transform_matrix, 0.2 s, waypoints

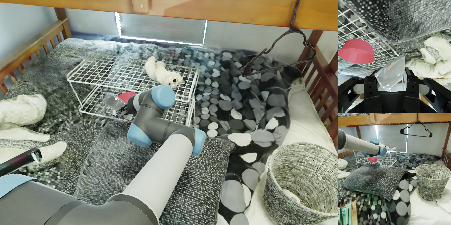R 653 -315 315, 70 28 -66, -35 94 3, 37. Camera 10 -155 938, 61 -36 -71, -49 -87 1
matrix: -0.625 -0.346 0.699 0.653 -0.206 0.938 0.280 -0.315 -0.753 0.031 -0.658 0.315; gripper: 0.037

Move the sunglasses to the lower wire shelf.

matrix: -0.636 0.074 0.768 0.658 0.067 0.997 -0.040 -0.366 -0.769 0.026 -0.639 0.278; gripper: 0.000
